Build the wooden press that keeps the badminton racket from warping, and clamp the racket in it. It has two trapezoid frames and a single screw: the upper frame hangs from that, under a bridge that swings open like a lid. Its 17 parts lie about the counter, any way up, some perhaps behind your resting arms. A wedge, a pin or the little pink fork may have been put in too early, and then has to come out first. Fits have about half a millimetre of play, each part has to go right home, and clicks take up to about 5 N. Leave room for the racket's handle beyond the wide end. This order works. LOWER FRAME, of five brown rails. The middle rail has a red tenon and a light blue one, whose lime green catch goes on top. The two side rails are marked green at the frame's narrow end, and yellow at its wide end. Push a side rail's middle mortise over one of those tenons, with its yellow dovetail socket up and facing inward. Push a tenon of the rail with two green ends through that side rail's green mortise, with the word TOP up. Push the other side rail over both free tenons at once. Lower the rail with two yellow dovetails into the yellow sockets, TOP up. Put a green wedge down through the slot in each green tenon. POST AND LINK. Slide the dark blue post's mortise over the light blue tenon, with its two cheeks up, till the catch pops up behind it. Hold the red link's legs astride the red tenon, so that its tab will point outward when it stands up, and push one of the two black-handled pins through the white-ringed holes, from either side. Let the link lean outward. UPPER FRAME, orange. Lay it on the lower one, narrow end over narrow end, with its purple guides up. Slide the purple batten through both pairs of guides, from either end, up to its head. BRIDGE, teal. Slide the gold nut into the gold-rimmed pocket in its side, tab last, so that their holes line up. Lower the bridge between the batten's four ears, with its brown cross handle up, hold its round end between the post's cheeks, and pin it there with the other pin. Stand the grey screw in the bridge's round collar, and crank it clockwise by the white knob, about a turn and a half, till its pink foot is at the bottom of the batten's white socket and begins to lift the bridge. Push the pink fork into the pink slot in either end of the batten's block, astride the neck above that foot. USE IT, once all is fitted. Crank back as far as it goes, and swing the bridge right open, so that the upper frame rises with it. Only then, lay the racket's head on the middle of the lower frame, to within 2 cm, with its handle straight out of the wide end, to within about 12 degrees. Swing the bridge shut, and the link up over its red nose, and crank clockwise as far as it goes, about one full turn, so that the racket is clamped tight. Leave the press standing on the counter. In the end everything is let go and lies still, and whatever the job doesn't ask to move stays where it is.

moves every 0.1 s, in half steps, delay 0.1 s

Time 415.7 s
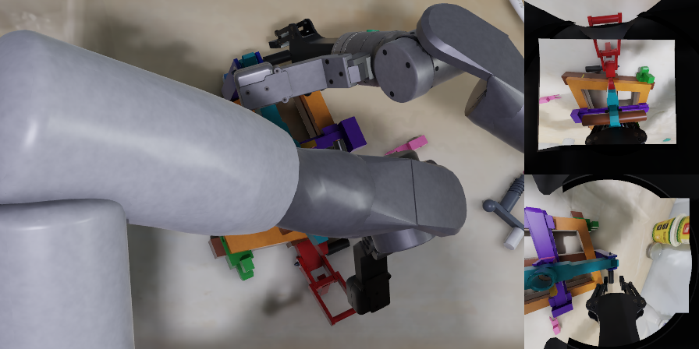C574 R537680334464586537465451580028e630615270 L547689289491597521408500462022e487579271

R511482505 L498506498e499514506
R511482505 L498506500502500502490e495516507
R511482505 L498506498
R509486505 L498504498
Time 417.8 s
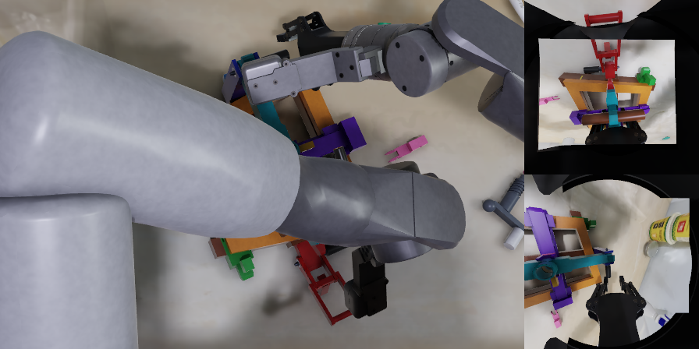C574 R538676334465586538466450580028e632613270 L547691289490597523408500462035e487581272

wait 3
L502472498
L503444494
L505434491497494494500
L503442490493488489500
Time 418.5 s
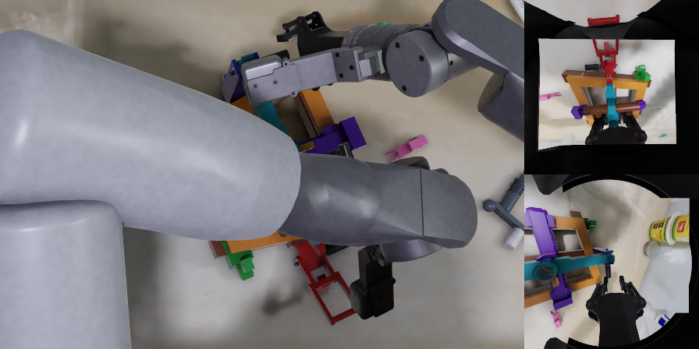C574 R538676334465586538466450580028e632613270 L546684288490597522408500460035e485578271

L499462492486480483500
L497478492482476482500
L495486494480474480500e451508491
L495486494482474480500e451508489
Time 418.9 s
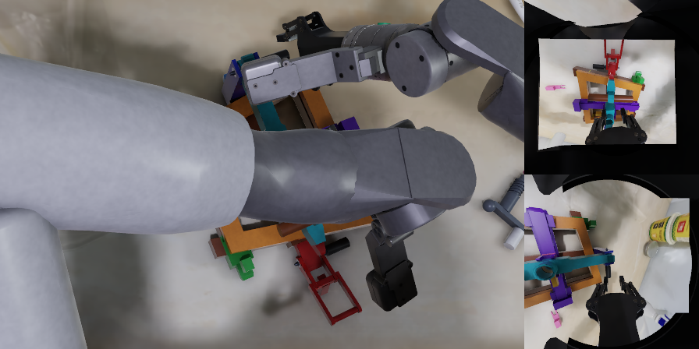C574 R538676334465586538466450580028e632613270 L546678286499599510415504447035e476577269

L494486499484474480500
L495490494482472480500
L495490494480472480500
L496490496480472480500
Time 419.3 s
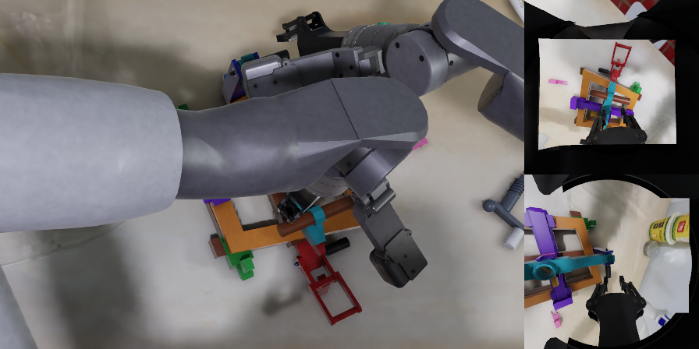C574 R538676334465586538466450580028e632613270 L545676285512599498428507431035e465581266

L496490496482472478500
L495492494482474478500
L495492492480474480500
L497494492480474480500
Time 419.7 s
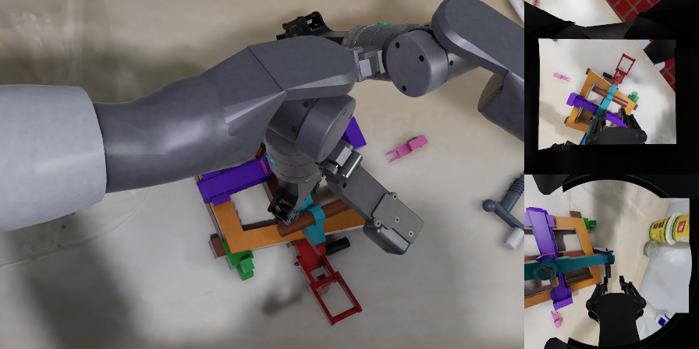C574 R538676334465586538466450580028e632613270 L543674283527595488444505417035e455587263

R529506489498496496500 L496494496484476482500
R556512476497494490500 L496496496486480485500
R571516472497494488500 L497498494487482487500
R542512479497494492500 L500498496493490491500
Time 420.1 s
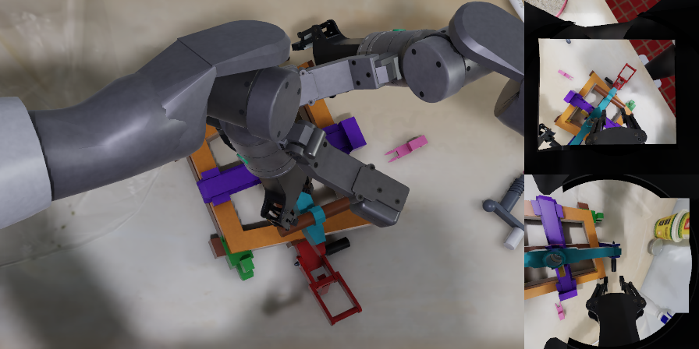C574 R545677331467587536461453579028e636612268 L543673282541590482459501409035e447592259

R546512483497494492500 L498498496493490491500
R558514474497492490500 L499496494489486487500
R571516472497494488500 L498498496487482487500
R544510481497496492500 L500500498493490491500
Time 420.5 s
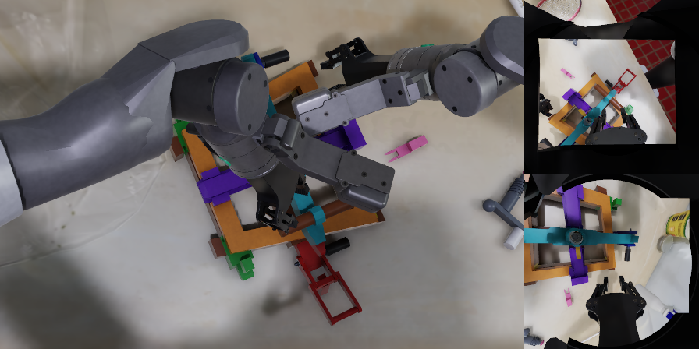C574 R556680327471590532455457578028e643610265 L542673282549585480468497405035e443595256

R544512481497494492500 L498500496493490491500
R556514474497492490500e533502474 L499498494489486489500
R571518470497494488500e541500469 L497500494487482487500
R542512477497496494500 L500500496493490491500
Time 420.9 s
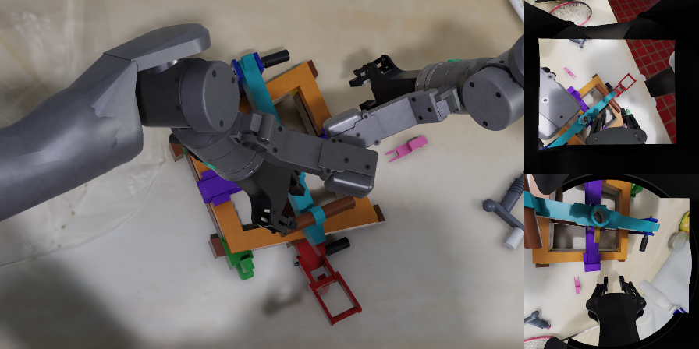C574 R566682322476592530449462577028e649609260 L541673281557580480477492403035e439598253

R544512479497494492505 L498500496493490491500
R556514474497492490505 L500498496491486489500
R571518470495494488500 L497502494489482487500
R544512479495496492500 L500500496491490491500e484522482
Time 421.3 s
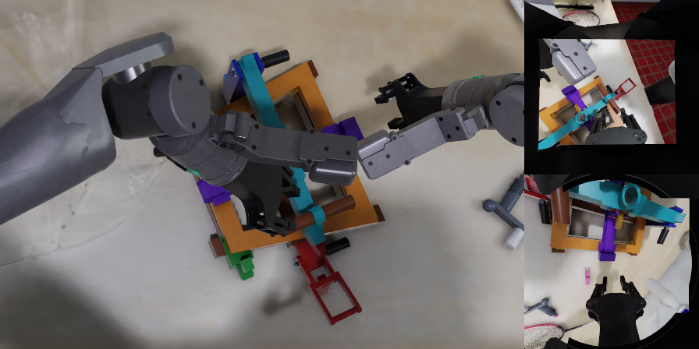C574 R577685318481594527443467575032e654608255 L541673281564574481486487402035e435601250

R544510481497496492500 L498502496491490491500
R556514474497492490500 L498500498489484487500
R571518468495492488500 L496502496489482487500
R544512479497496492500 L500502496493490491500
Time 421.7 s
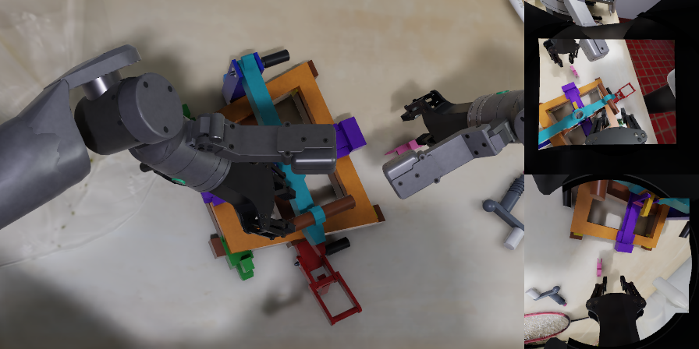C574 R588687313486596524438473573032e659607251 L540673280571568482494480402035e432605245

R544510479497496492500 L500502496493490491500
R556514474497492490500 L498502496489484489500
R571516470497494488500 L495504494487482487500
R544512477497496494500e516482478 L497504494491490491500
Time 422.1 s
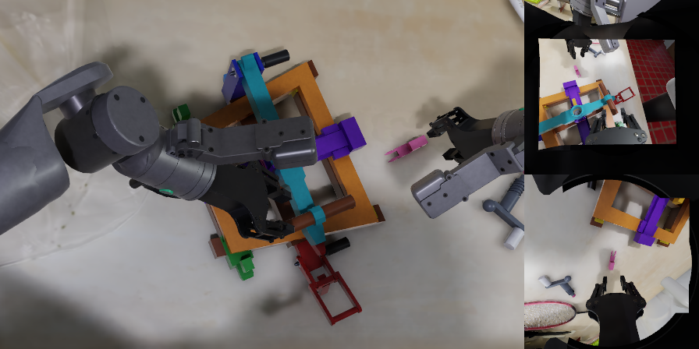C574 R598689309491597522433478571032e663606245 L540674280578561485502474404035e429608241

R544512477495496494500e514482478 L497504494491490491500
R558512476497492490500 L500504496489486489500
R569516470497492488500 L495508494489482487500
R542510477497496492500 L497504494493488491500
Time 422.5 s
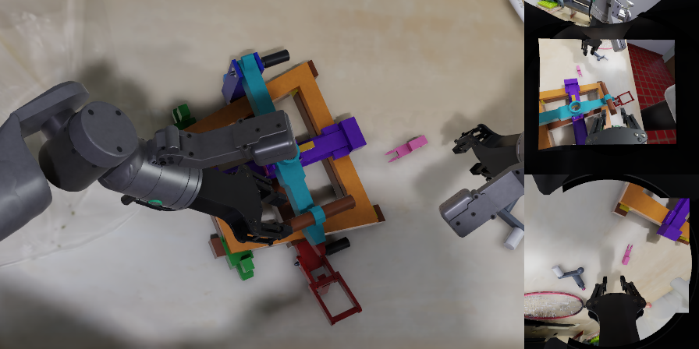C574 R609692305496598520429484568032e667604240 L539675279583554489509466406035e427610238

R544510477495496492506 L497506494491490491500
R556514474495494490506 L500504496489486489500
R569518468495494488500 L494508497487482487500
R542512477497496494500 L497504494491488491500
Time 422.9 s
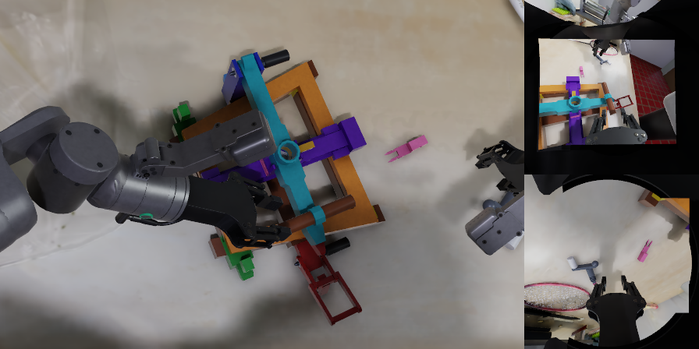C574 R620694300502598517425490566037e670603234 L538676279588547494516459410035e425611234

R536510480497496494500 L497506494493490493500
R538510482497494494500 L500502496493490493500
R542510479497496494500 L498504496491490493500
R534508482497498494500 L500502496493492493500
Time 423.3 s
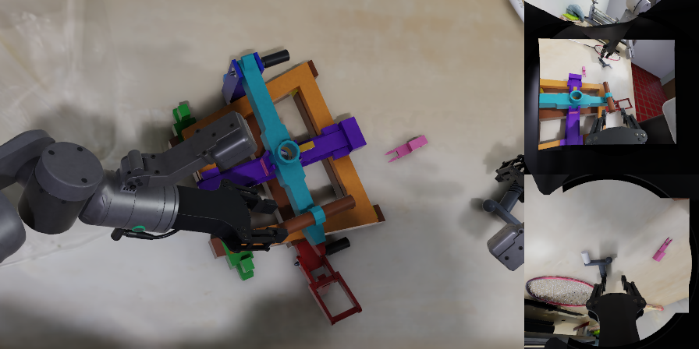C574 R628696297506599516423495563038e672604229 L538677278591542498520453414035e424612231

R525508485 L500504498495494494500
R519506488498496498500 L500502498496494496500
R517506490 L500500498498496496500
R509504493
